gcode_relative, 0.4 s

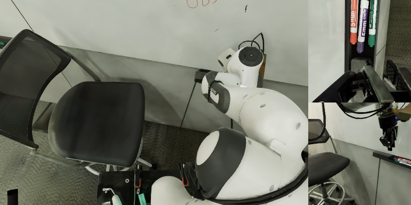R 575 -286 208, 35 -15 -92, -91 15 -38, 27. Camera 45 55 1009, 45 0 -89, 1 -100 0

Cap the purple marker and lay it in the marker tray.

G91 G1 X-0.4 Y0.3 Z0.5 A0.0 B0.1 C0.0 S26.5
